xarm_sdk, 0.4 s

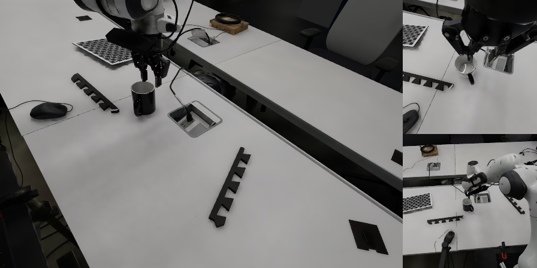R 616 259 141, -2 0 -100, 32 -95 0, 50. Camera 296 -299 552, 51 48 -71, 75 -65 10
arm.set_servo_cartesian([615.6, 259.3, 141.3, -179.7, 1.0, 18.9])
arm.set_gripper_position(490)

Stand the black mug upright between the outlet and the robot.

arm.set_servo_cartesian([616.8, 266.8, 137.5, -180.2, 0.2, 18.4])
arm.set_gripper_position(485)
